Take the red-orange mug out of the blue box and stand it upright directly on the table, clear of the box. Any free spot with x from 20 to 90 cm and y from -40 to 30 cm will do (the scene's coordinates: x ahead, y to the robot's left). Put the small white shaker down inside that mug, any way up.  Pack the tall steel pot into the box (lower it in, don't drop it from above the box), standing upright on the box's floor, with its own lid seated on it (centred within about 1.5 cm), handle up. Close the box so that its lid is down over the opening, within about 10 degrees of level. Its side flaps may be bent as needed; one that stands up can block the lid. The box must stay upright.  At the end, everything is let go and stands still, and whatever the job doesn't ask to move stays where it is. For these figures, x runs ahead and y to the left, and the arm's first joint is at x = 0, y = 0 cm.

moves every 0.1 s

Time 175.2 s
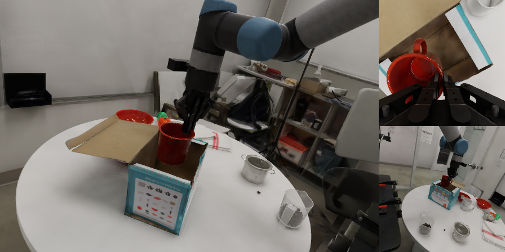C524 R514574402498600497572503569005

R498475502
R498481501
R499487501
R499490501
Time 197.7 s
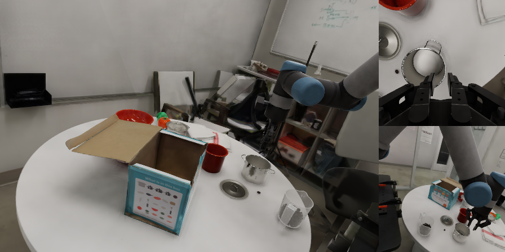C524 R591601460500600500528500596022

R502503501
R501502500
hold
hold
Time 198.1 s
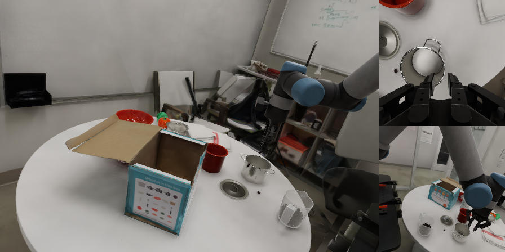C524 R592602461500600500527500596022

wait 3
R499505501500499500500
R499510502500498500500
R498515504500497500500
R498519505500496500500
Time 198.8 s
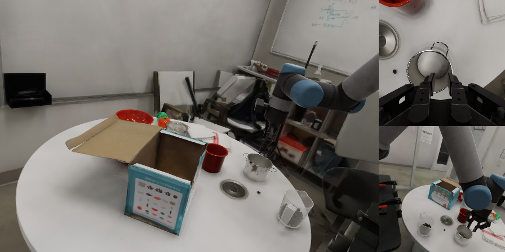C524 R592604461500600500526500596022

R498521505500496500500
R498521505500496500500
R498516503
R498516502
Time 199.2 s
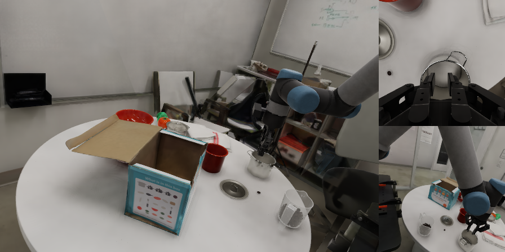C524 R591609462500600500524500597022

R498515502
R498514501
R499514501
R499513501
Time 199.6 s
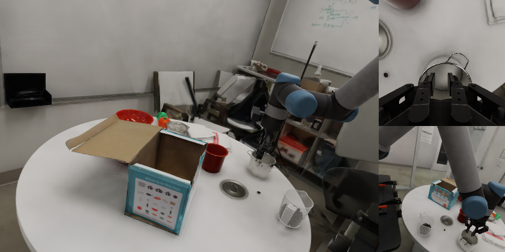C524 R591612462500600500523501597022

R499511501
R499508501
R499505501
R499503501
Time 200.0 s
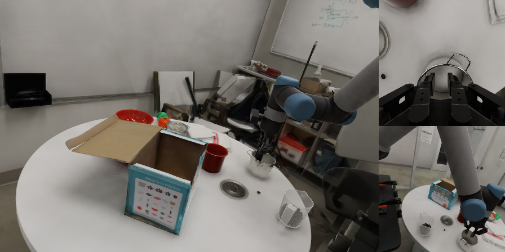C524 R591615462500600500523501597022

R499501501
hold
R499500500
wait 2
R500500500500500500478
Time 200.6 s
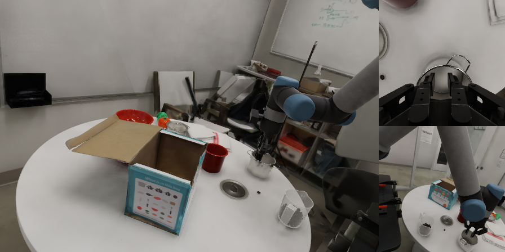C524 R591615462500600500523500597022

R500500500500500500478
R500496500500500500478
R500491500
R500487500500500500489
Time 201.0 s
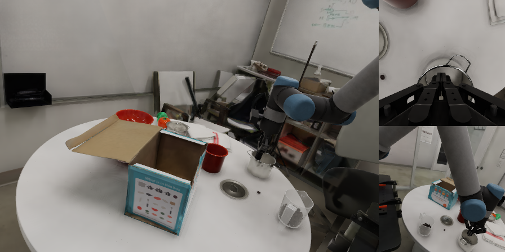C524 R591615462500600500523500597001

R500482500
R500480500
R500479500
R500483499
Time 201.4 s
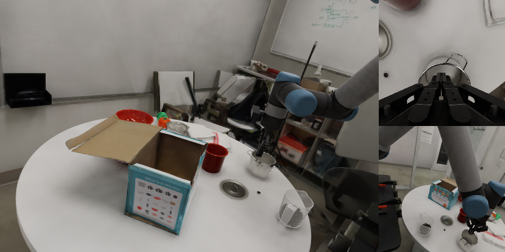C524 R591611462500600500523500597001

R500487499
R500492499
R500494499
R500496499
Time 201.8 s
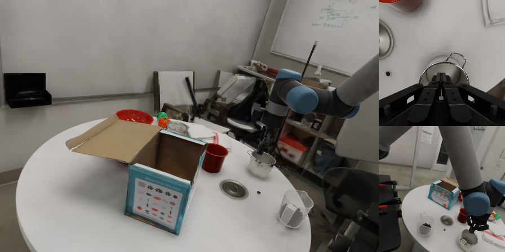C524 R591609462500600500522500597001

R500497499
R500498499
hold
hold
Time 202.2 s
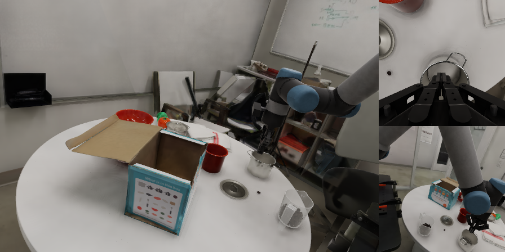C524 R591608462500600500522500597001

hold
hold
R504501505500500500521
R507501510500500500521
R510501515500499500521
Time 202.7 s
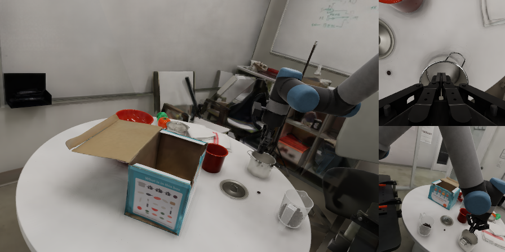C524 R591608463500600500522500597006

R512502518500499500521
R514503520500499500510
R514504520
R515504521
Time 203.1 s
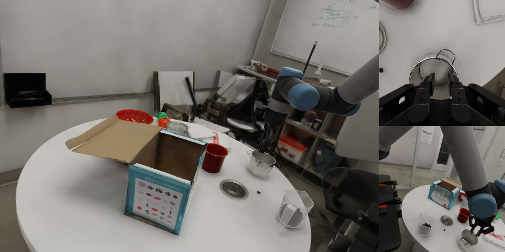C524 R594608467500600500522500598022

R515504521499499500500
R515507519
R514509518
R511514514
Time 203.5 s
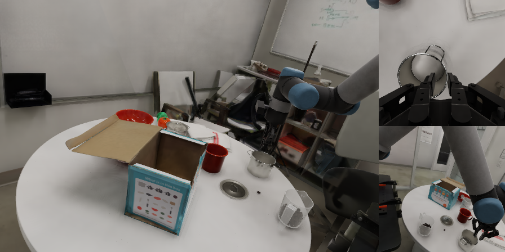C524 R597608472500600500521500598022

R508517509
R505517506
R504518503
R503517502
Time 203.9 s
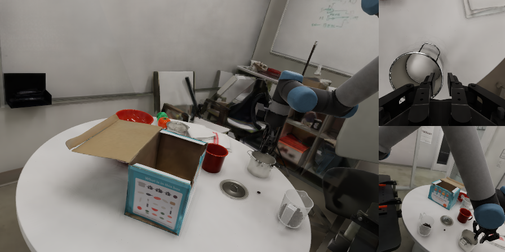C524 R598612473500600499521501598022

R502514502
R502511502
R502508502
R502506502
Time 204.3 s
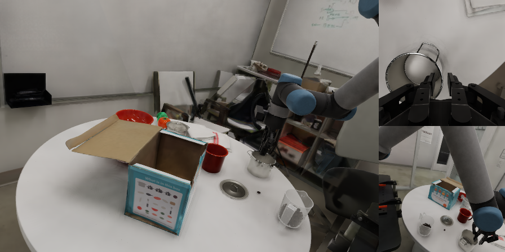C524 R598614473500600499521501598022

R502505502
R502504501
R501503501
hold
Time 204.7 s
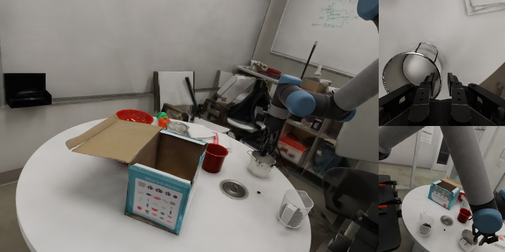C524 R599615474500600499521501598022

hold
R500500500500499500478
R500500500500499500478
R500495500500499500478
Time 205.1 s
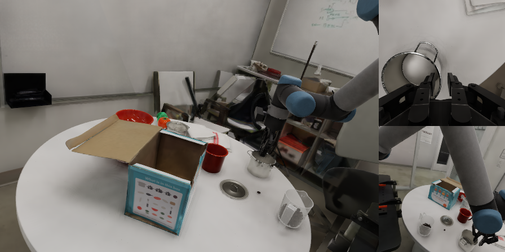C524 R599615474500600499520501598016

R500490500
R500486500500500500490
R500481500500500500495
R500479500501500500495
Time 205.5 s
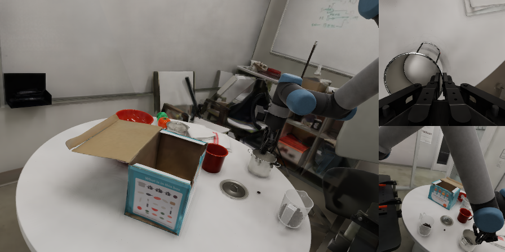C524 R599613474500600499520501598005

R500478500501500500495
R500482499
R500487499
R500491499
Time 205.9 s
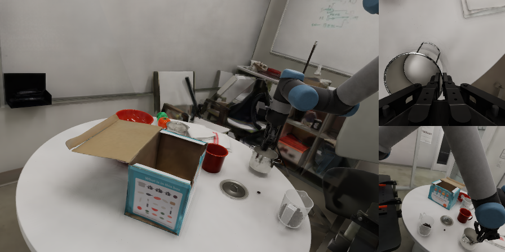C524 R599610474500600500520500598005

R500494499
R500495499
R500496499
R500496499
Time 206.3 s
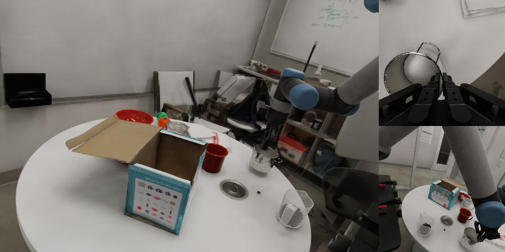C524 R599609474500600500520500598005

R500497499
hold
hold
hold
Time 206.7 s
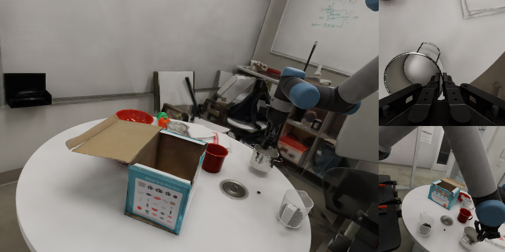C524 R599608474500600500520500598005

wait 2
R493496498500501500495
R475481490500504500495
R448460477500508500495
R420438460500513500495
R398419441500516500495
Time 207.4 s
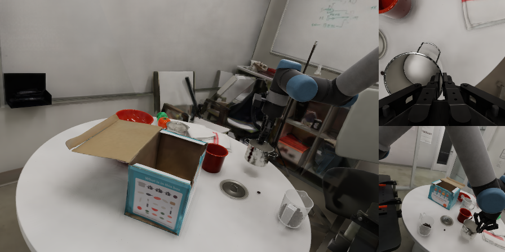C524 R591602471500600500524500597005

R415432449500514500495
R409426435500515500495
R410424425500516500495
R430440438500513500495
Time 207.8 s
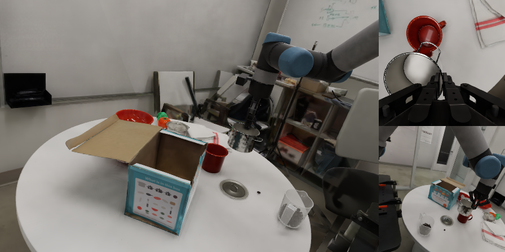C524 R566582454500600500538500592005

R431440431500513500495
R440446433500512500495
R451456442499510500495
R466469458499507500495
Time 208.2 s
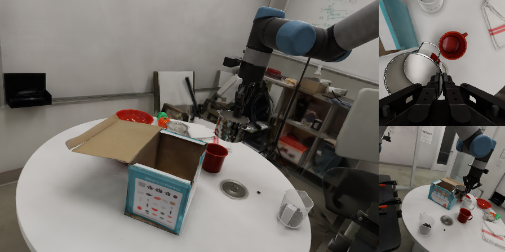C524 R552568439500600500547500588005

R479481473500504500495
R489490485
R494495492
R497498496
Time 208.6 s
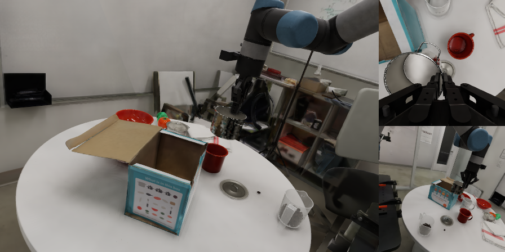C524 R548565434499600500550500587005

R498499498
hold
hold
hold
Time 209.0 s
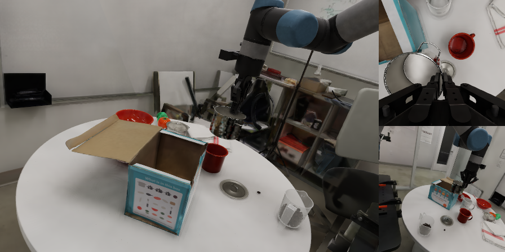C524 R548565433499600500550500587005

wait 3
R492502496500502499495
R471504483500505499495
R444508464500508500495
R419512444499512500495
R404515428500514500495
